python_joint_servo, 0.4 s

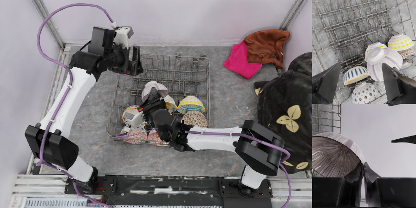R joints 64 100 54 37 38 -91, 316 61 233, 88 46 -12, 6 14 99, 5. L joints -18 92 97 -48 15 -6, 385 138 288, 59 -47 -65, -41 -88 26, 73. Camera -143 26 978, 48 2 -88, 2 -100 -2
right.servo_j([1.124, 1.737, 0.950, 0.647, 0.658, -1.594])
right.gripper.move(0.005)
left.servo_j([-0.306, 1.602, 1.686, -0.834, 0.266, -0.105])
left.gripper.move(0.073)

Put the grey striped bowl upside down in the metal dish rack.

right.servo_j([1.035, 1.426, 0.590, 0.959, 0.323, -1.773])
right.gripper.move(0.000)
left.servo_j([-0.348, 1.692, 1.828, -0.976, 0.372, -0.289])
left.gripper.move(0.074)
